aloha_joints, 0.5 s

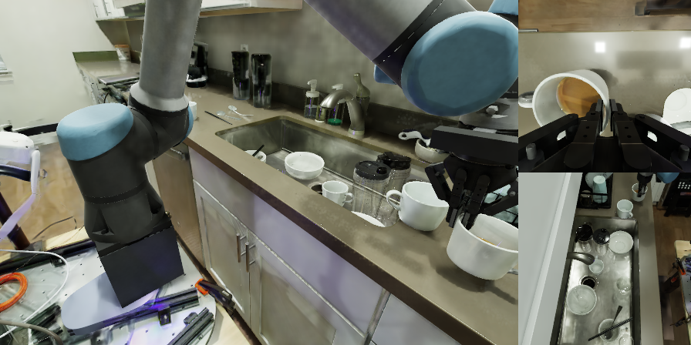R joints -240 -67 103 -131 -93 120, 410 -458 97, 0 -10 -100, 0 100 -10, 8. Camera -41 -499 362, 54 68 -50, 78 -63 0
[-4.181, -1.177, 1.800, -2.281, -1.624, 2.103, 0.09]

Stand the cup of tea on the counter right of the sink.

[-4.181, -1.142, 1.824, -2.339, -1.624, 2.104, 0.00]
